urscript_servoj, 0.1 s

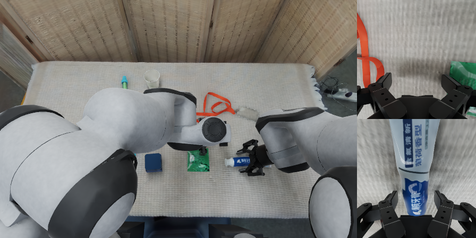R joints 15 10 -27 -156 58 140 -23, 329 -258 22, -4 49 -87, -100 -5 1, 62. L joints -21 28 -15 -129 57 161 -45, 435 -95 14, 26 1 -96, -96 -5 -26, 85. Camera 154 -5 846, 40 1 -92, 2 -100 0
servoj([0.2604, 0.1752, -0.4654, -2.7264, 1.0101, 2.4462, -0.4015]) # right
rq_move(70) # right
servoj([-0.3606, 0.4908, -0.2665, -2.2564, 0.9885, 2.8072, -0.7809]) # left
rq_move(0) # left

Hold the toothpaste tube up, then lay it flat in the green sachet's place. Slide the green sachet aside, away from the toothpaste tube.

servoj([0.2609, 0.1570, -0.4689, -2.7357, 1.0076, 2.4478, -0.3952]) # right
rq_move(69) # right
servoj([-0.2904, 0.4706, -0.3785, -2.3249, 0.8851, 2.8041, -0.5901]) # left
